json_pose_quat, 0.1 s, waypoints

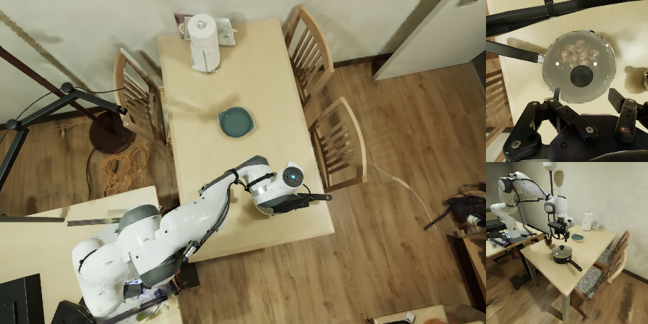R 703 134 217, 0 0 -100, -100 7 0, 81. Camera 509 37 1368, 7 22 -97, 96 -27 1
{"arm": {"position": [0.703, 0.134, 0.217], "rotation": [0.001, -0.683, 0.731, 0.002], "gripper": 0.081}}

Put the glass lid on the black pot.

{"arm": {"position": [0.701, 0.132, 0.222], "rotation": [0.002, -0.684, 0.730, 0.002], "gripper": 0.080}}
